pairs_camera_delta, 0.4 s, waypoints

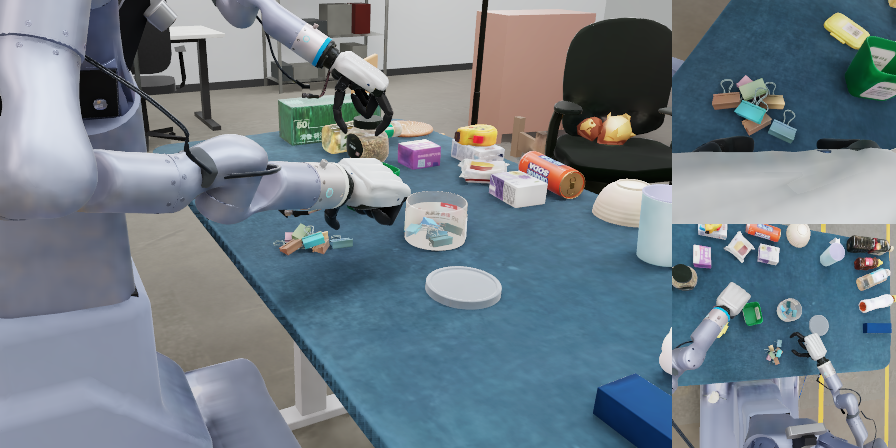R 22 -13 945, -36 33 87, 75 -45 48, 53, tips -21 90 124, -37 134 142, -32 79 89, -45 82 71, -59 81 57. L 45 -172 1175, -8 99 11, 98 10 -18, 51, tips -3 90 126, 14 133 146, 18 81 91, 33 83 75, 50 82 65. Camera 413, 0 -93 -38

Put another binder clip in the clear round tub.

R: position x=-48 y=+18 z=+32 rotation rx=+5.5 ry=+0.8 rz=+7.3 grip=+6 thumb thumb_x=+0 thumb_y=+1 thumb_z=-1 index index_x=+0 index_y=-1 index_z=+0 | L: position x=-32 y=-24 z=+54 rotation rx=+0.4 ry=-0.4 rz=+0.4 grip=+6 thumb thumb_x=+0 thumb_y=+1 thumb_z=-1 index index_x=+0 index_y=+0 index_z=+0
